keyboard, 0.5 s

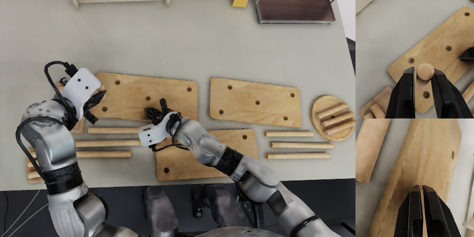R 24 680 207, -60 62 51, -28 -76 59, 2. L -91 560 216, 48 61 63, 74 11 -66, 14. Camera 704, 15 95 26, 99 -16 0

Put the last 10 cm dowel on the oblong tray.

R> a6 r10 w3 i2 q1 j1 z2 L> d1 x14
